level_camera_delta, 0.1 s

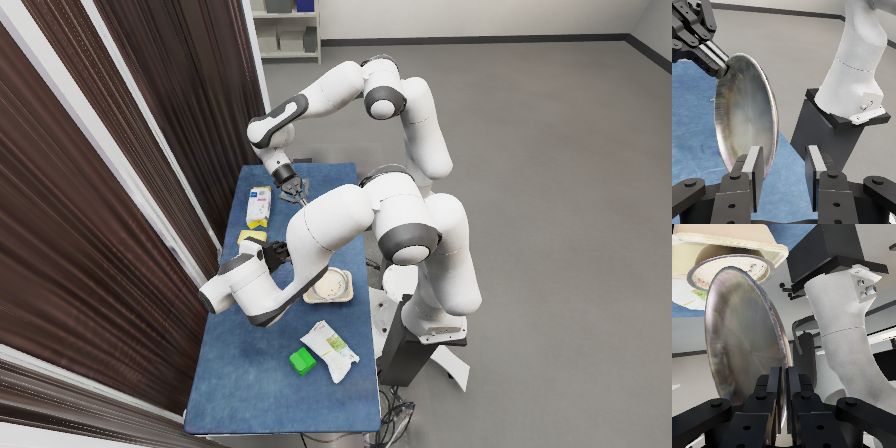R -117 864 774, 56 39 -73, 83 -19 53, 3. L -139 839 584, 54 35 77, 84 -24 -48, 26. Camera 1116, 0 78 62, 100 1 0

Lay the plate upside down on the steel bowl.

R499490492499499493497 L499500500500500500500
